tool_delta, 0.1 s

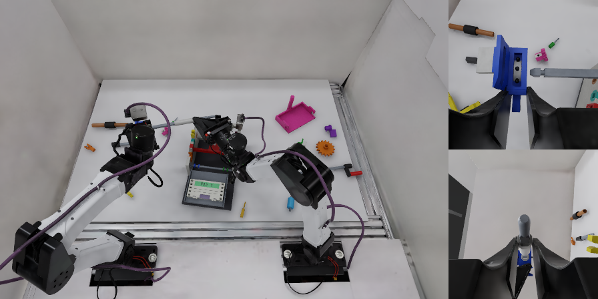R -91 737 571, -55 -12 82, -4 99 12, 16. L -264 735 510, -25 36 90, 96 2 27, 20. Camera 946, 0 85 53, 100 0 0

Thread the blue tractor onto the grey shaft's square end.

R500500500500500500484 L501502501500501499480
